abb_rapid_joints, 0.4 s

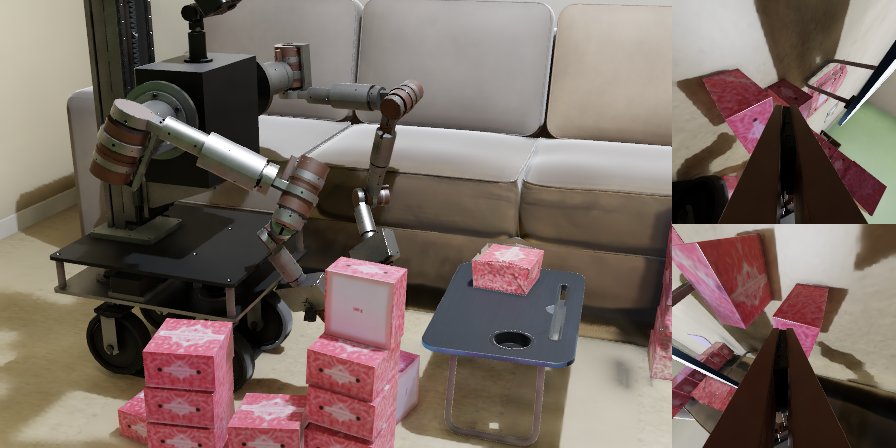R joints -25 95 -27 -89 25 65 -124, 311 -41 221, 44 33 -83, -89 28 -36, 0. L joints -3 90 100 -110 41 68 66, 385 188 228, 46 -57 -68, 73 -19 66, 0. Camera 944 -1739 1142, -32 88 -34, 94 34 0
T_ROB_R: MoveAbsJ [-25.5,94.5,-26.9,-89.3,24.7,65.3,-124.0], vmax, fine, tool0;
T_ROB_R: g_MoveTo 0.0;
T_ROB_L: MoveAbsJ [-2.7,89.6,100.0,-110.0,40.6,68.3,65.8], vmax, fine, tool0;
T_ROB_L: g_MoveTo 0.0;

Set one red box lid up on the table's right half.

T_ROB_L: MoveAbsJ [-2.8,89.7,100.3,-109.7,41.6,67.3,65.9], vmax, fine, tool0;
